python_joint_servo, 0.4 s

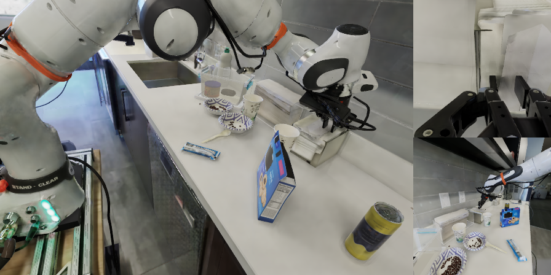R joints -12 52 9 -65 4 139 -24, 862 -70 138, 40 10 -91, -23 97 1, 28. Camera 182 -506 497, 36 75 -56, 92 -38 9
arm.servo_j([-0.212, 0.900, 0.159, -1.136, 0.063, 2.434, -0.414])
arm.gripper.move(0.028)

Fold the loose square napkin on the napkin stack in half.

arm.servo_j([-0.234, 0.804, 0.172, -1.219, 0.075, 2.434, -0.429])
